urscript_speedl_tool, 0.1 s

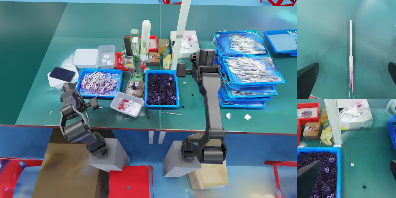R 221 648 523, 3 64 77, 100 0 -3, 86. L -375 911 401, -5 99 12, 90 0 43, 86. Camera 941, 0 88 47, 100 0 0

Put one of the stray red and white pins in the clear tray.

speedl(in_tool([0.000, 0.000, 0.000, 0.00, 0.00, 0.00]), a=5) # right
rq_move(0) # right
speedl(in_tool([-0.010, 0.001, 0.017, 0.00, 0.00, 0.00]), a=5) # left
rq_move(121) # left
